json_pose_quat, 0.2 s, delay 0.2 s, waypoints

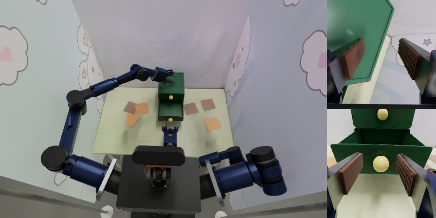R 405 -36 144, 97 1 -23, 1 -100 -1, 46. L 677 -47 287, 38 -66 -65, 32 -56 76, 45. Camera -187 -29 1282, 52 3 -85, 4 -100 -1
{"right": {"position": [0.405, -0.036, 0.144], "rotation": [0.006, -0.784, -0.002, -0.620], "gripper": 0.046}, "left": {"position": [0.677, -0.047, 0.287], "rotation": [0.406, 0.877, 0.232, 0.109], "gripper": 0.045}}

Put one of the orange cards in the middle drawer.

{"right": {"position": [0.435, -0.035, 0.174], "rotation": [0.054, -0.761, 0.072, -0.643], "gripper": 0.045}, "left": {"rotation": [0.407, 0.877, 0.230, 0.111]}}
